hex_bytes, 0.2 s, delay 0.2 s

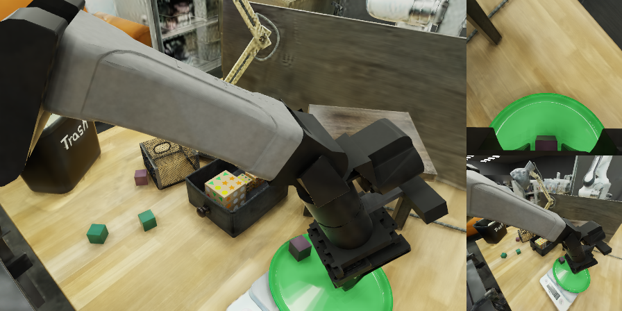R 147 414 262, 49 87 10, 21 0 -98, 39. Camera 468, -1 60 80, 100 2 0

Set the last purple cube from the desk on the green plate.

73C7306907F480E80178A
